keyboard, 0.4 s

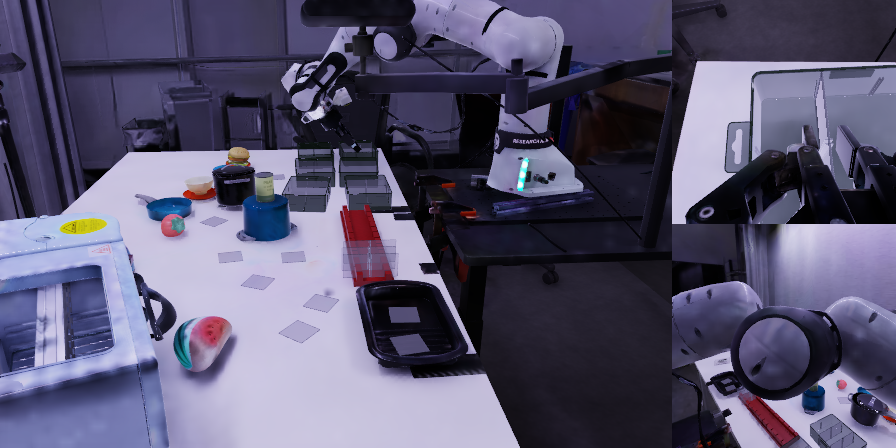R 70 496 1888, 66 75 9, 9 4 -100, 22. Camera 534, 0 38 92, 100 0 0

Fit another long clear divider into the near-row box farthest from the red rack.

> r23 x1
